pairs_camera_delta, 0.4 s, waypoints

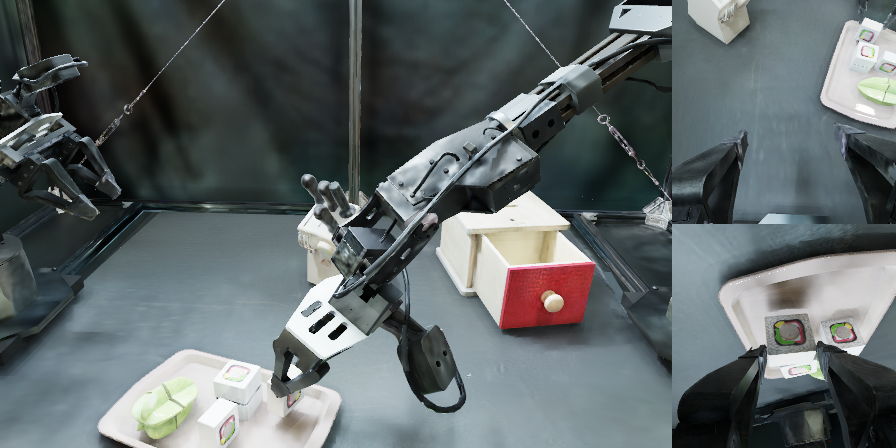R -42 153 550, -44 78 46, -47 23 -85, 35. L -285 -30 662, 76 59 27, 2 38 -92, 69. Camera 416, 0 -92 -40

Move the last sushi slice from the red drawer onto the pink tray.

R: position x=+5 y=+12 z=+9 rotation rx=+0.6 ry=+0.6 rz=-1.3 grip=+11 | L: position x=+0 y=+1 z=+0 rotation rx=+0.1 ry=+0.2 rz=+0.4
